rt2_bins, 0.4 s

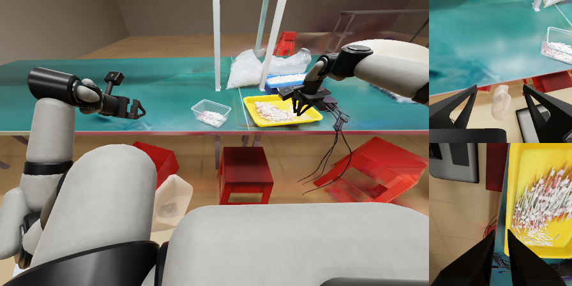R 542 -285 96, 0 -1 -100, 99 15 0, 21. L 520 381 132, 69 -15 -70, -21 -98 0, 89. Base. Camera 63 63 424, 69 0 -72, -1 -100 -2

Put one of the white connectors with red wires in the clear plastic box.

0 128 128 128 128 128 128 193 128 128 128 128 128 128 3 144 131 128
